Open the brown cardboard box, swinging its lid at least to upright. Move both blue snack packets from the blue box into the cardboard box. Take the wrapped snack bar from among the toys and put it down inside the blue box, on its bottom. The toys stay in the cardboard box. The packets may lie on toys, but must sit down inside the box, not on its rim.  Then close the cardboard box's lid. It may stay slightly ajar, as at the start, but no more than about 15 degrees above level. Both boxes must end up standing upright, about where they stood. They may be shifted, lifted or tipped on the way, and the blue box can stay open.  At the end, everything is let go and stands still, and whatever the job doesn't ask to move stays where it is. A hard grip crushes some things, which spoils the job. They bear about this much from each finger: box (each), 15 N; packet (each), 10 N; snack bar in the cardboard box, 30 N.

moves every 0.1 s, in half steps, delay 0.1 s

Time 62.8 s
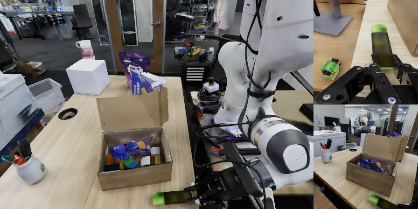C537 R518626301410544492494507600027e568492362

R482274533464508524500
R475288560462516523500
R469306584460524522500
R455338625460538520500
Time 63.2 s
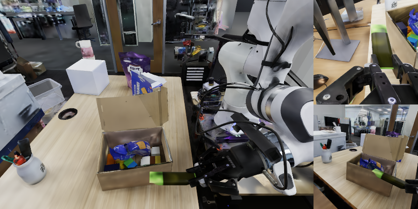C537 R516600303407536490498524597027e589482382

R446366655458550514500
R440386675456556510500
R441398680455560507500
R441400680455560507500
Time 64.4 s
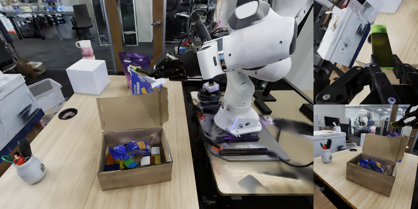C537 R492561371420543542558574536027e628494419

R470516684449558510500
R473540686445558513500
R475552687446558515500
R478554687447556517500
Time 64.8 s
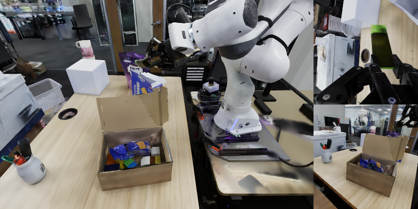C537 R487564395431554548560580496027e633496419

R478552682450556516500
R482544649461546513500
R484534620473538509500
R486518579488524504500
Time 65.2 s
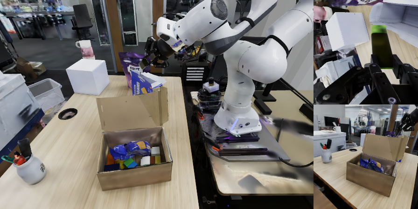C537 R485572417438563547549577460027e633496416

R486504553499516502500
R487496539504510500500
R490492534507508500500
R492490535507506500500
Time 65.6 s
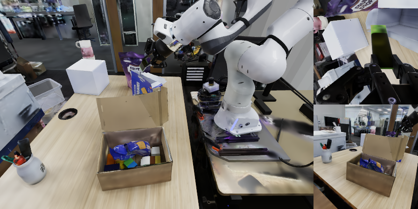C537 R484574421440565546546575452027e631494415

R493490533507506500500
R495492530507506500500
R496496521506504499500
R500498512
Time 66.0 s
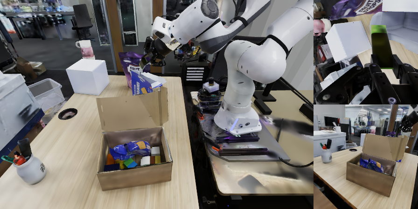C537 R483573425441564549545576453027e630494414

R500500504
hold
hold
R503498499
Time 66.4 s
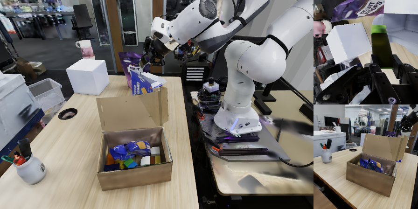C537 R483574426442564549545576454027e629493413

R503498499
R503498499
R503498499
hold
hold
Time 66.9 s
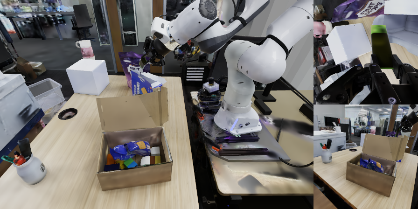C537 R483573426442564550545577454027e629493413

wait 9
R502502497
R503512502497500498500
R503522507493498496500
R504550517486494492500
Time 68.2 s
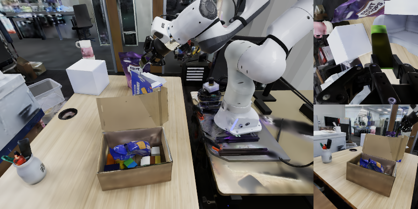C537 R483573426442564550545577454027e629493413

R501572524477492488500
R498594529470486484500
R495606535467484482500
R489608536468484480500
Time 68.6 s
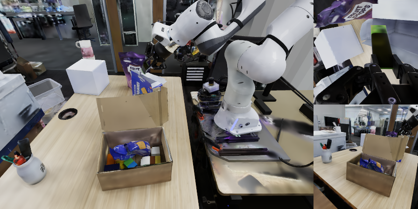C537 R485583429444572542549569447027e627492415

R484602537469486481500
R473590532477490483500
R464582527483494485500
R457576523488498485500
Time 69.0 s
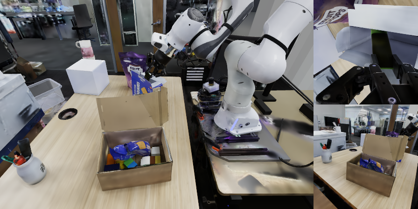C537 R486599433450582526558555439027e614487418

R456574522490498486500
R456570522490502486500
R457568523489502488500
R463556522492502490500
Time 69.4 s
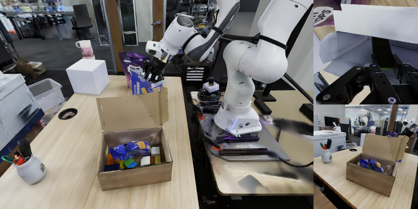C537 R483607433455587522561548437027e600483417

R467542522495500492500
R473526521
R477512518
R479502518
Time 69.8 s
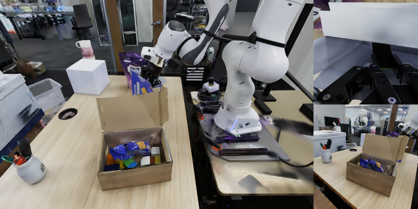C537 R480614434460589521563543435027e587482414

R484498518
R490498513494500499522
R494502506490500494522
R505506492481500481519
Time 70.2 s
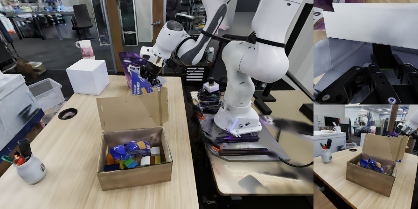C537 R479614436461590519563541434037e585482414

R515510479475498472511
R531508465471498468500
R538500455469498467500
R540484454476500474500
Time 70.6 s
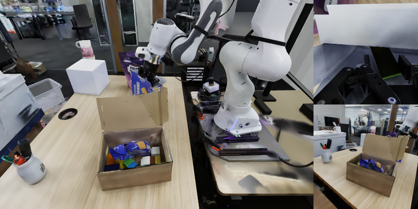C537 R481616434474596510567525430048e587483419

R538468458487500480500
R528434470507502497500
R519404481525504513500
R512372503538506526500
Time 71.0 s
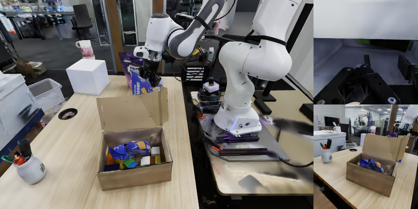C537 R483610429480597509568521430048e596485423

R514354516543506534500
R516364524535506531500
R516378527530506528500
R520420522520506517500
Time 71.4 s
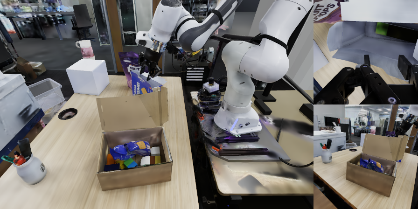C537 R482592430466590526564543436048e610487421

R521456515513506510500
R521482511507504504500
R519494512506504501500
R516496512506504501500
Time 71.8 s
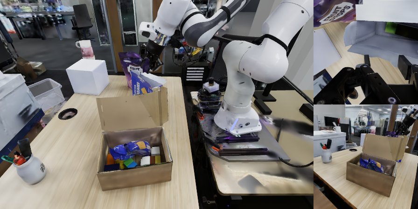C537 R482587430462588529562547437048e617489421

R516496512506506501500
R513494510504504500500
R510494506
R505496503
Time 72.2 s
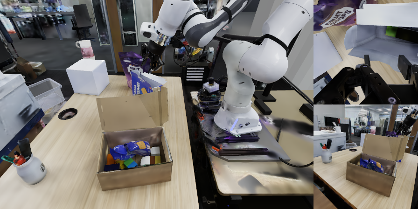C537 R484586431463587531561548437048e619489420

hold
hold
hold
hold
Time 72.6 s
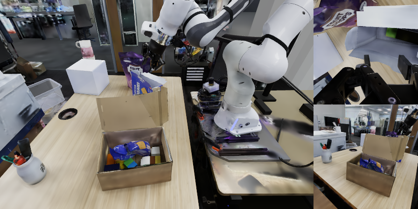C537 R485586432462587532560549437048e620490420

hold
R492500483498496499460
R486496465495490497460
R470492420488478493460
R457488381480466490464
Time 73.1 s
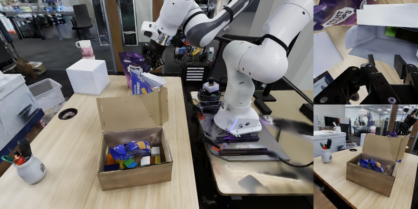C537 R484586430462587531562549438032e619490421

R456500352477458488473
R461516344474454489481
R479548348476452490491
R492572351476452492500
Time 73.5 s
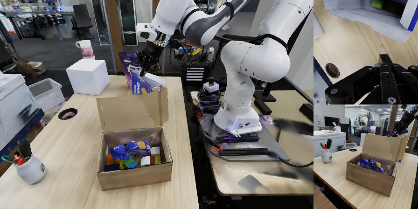C537 R480586409462591515574540447000e614490426

R500562356479460496500
R508546359480468497500
R508502363487478499500
R506468367491486499500
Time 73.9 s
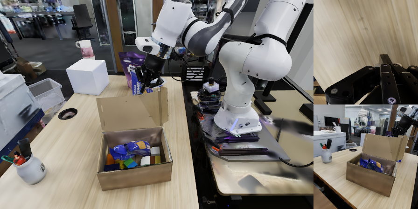C537 R482594386463593499585533460000e606489429

R504450366493494500500
R507444365
R509454364
R511464361
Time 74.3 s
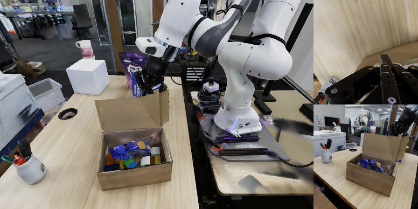C537 R484589369462592496586534462000e603488428

R510488360
R508508359
R504536366
R500556368
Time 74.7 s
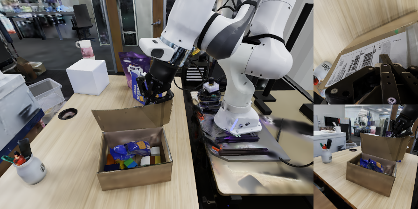C537 R488586350461592495586534462000e598485423

R496572382
R491582393
R487570419
R483556440
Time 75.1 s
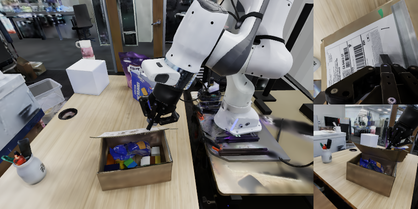C537 R491596334463593496586533462000e589481411

R480532460
R481514469
R483502475
R483498478
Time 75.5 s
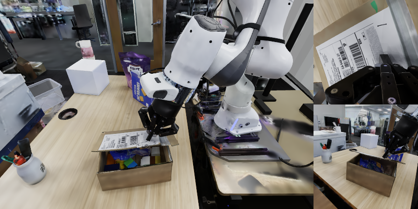C537 R490601332464593497586532461000e585481405

R485498479
R488500478
R490502482
R493504489
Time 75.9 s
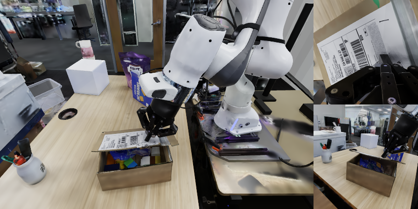C537 R489600330463593496586533461000e584481404

R495504492
R497502498
hold
hold
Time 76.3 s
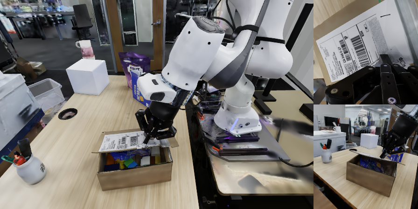C537 R488601329463593496586533461000e583481402

hold
R503498502
R504498500
R504498500
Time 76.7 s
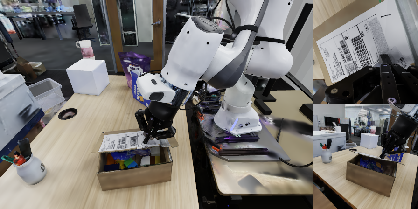C537 R488601329463593496586533461000e583481402

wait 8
R502500504
R503508502
R503514499
R501514498
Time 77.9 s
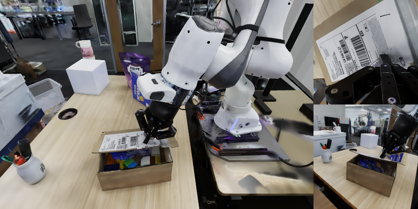C537 R489601329463593495586532461000e583481402

R500518496
R498522492
R498522492
R495526490
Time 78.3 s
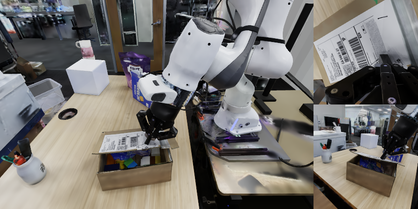C537 R489602329464593495587532461000e583481402

R495528490
R492526490
R492528490
R492528490
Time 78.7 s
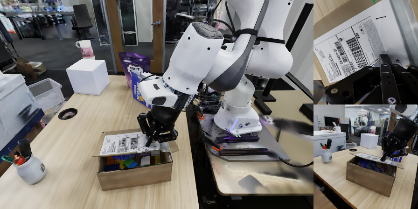C537 R490604328464593495587531462000e582481400

R492526490
R491522492
R490516494
R490512494
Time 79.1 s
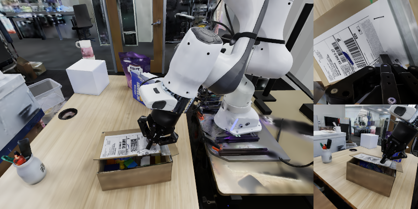C537 R490606328465593494587531462000e581481399

R489510495
R489510495
R489508495
R489506498
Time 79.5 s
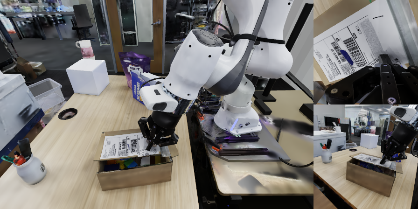C537 R490607327464593495587531461000e580481398

R489502498
R491500499
R494498501
hold
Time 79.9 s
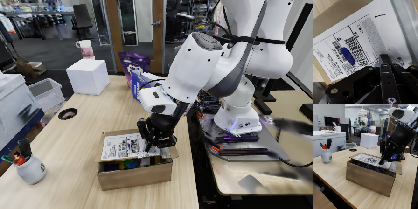C537 R489608327463593495586532461000e579481396

hold
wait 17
R509490501503498499500
R513480499504496500500
R539464498521482501500
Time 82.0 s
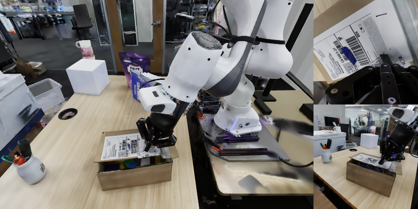C537 R489607327463593495586533461000e580481397

R562452499537470502500
R594454497560450502500
R611456496576434503500
R617468498589422504500
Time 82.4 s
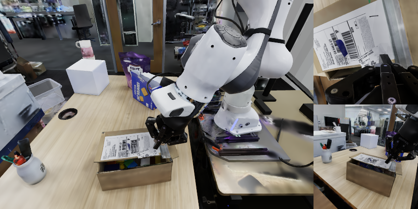C537 R498602326462592506591539483000e585480400

R613478497597418504500
R590504500598418505500
R572528498601418504500
R550552499601422504500
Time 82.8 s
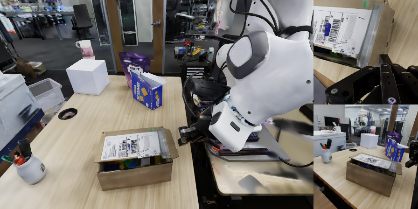C537 R516600327451582529584536540000e588480400

R541570495601426504500
R527566491582442504500
R518554486564456503500
R506532483541474502500
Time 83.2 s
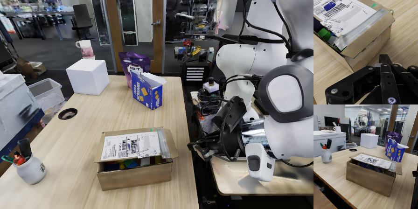C537 R523608329435564541561512578000e586481387

R499514483525488501500
R496502483513496501500
R497498486509498501500
R500498488507500500500
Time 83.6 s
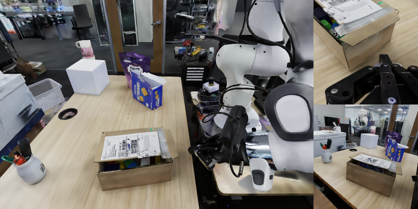C537 R523611328431558543554502584000e584483379

R501500491
R501502491
R504504493
R504504498
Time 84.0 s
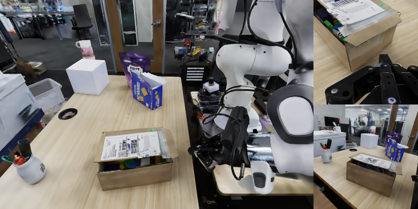C537 R523610327431557544554501584000e583483378

R504504500
R502502504
R502500504
R502498504
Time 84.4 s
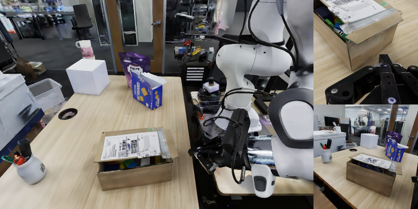C537 R523611327431557545554500584000e583483376

hold
hold
hold
hold
